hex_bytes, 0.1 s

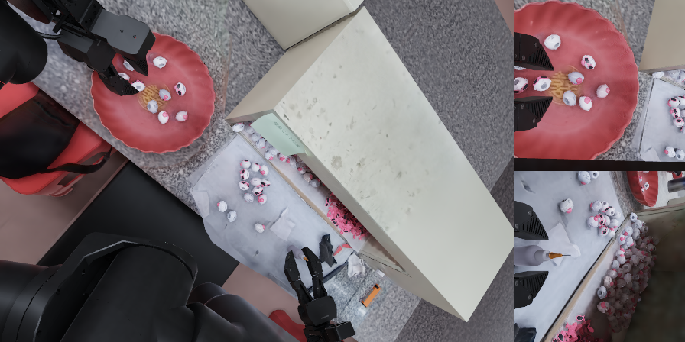R 413 723 -306, -9 53 84, 99 0 11, 39. L 20 694 119, 43 87 -24, -48 0 -88, 34. Camera 767, 37 92 -10, 93 -38 0

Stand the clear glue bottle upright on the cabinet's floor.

801804803800800800D33800800800800800800AE3
